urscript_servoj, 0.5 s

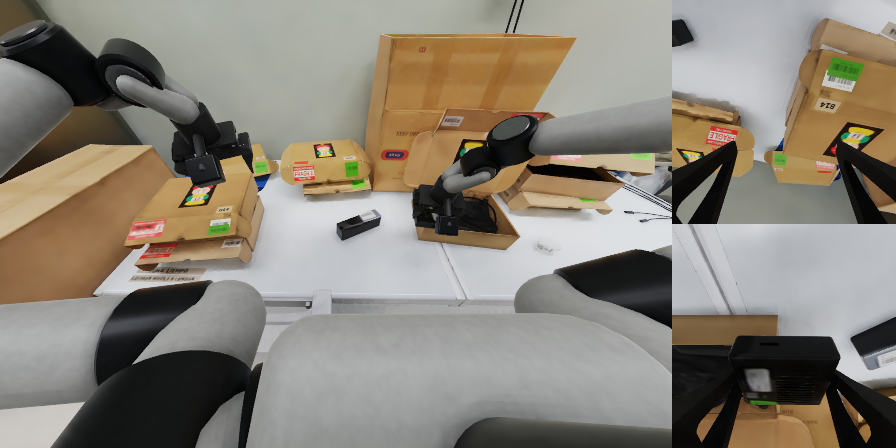R joints 20 135 46 -134 -2 -32 -47, 454 -202 115, 22 -3 -98, 16 99 1, 71. L joints 27 102 74 -117 27 -51 -99, 430 293 271, 27 1 -96, -33 94 -8, 89. Torso joints 638. Base. Camera 63 60 488, 70 0 -72, 0 -100 0
servoj([0.3502, 2.3481, 0.8037, -2.3329, -0.0432, -0.5546, -0.8251]) # right
rq_move(54) # right
servoj([0.4638, 1.7792, 1.2908, -2.0407, 0.4666, -0.8945, -1.7298]) # left
rq_move(3) # left
set_torso([0.638])
set_base([0.000, 0.000, 0.0000])

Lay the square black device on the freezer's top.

servoj([0.4286, 2.5200, 1.1600, -2.4791, 0.1867, -0.3462, -0.8786]) # right
rq_move(72) # right
set_base([0.000, 0.000, 0.0007])
